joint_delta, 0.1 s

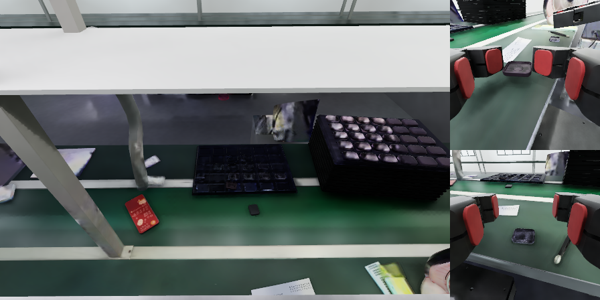R joints 83 -52 -48 73 -84 -122 -37, 230 -330 812, 94 25 -23, 25 -97 -1, 106. L joints -56 -63 159 -89 154 30 -137, 220 -62 779, 46 -85 -25, -89 -46 -4, 18. Torso joints 582. Base. Camera 133 0 1529, 74 0 -68, 0 -100 -1

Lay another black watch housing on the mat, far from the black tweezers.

R500500500500500500500499 L496500501507502504495491 B500500500
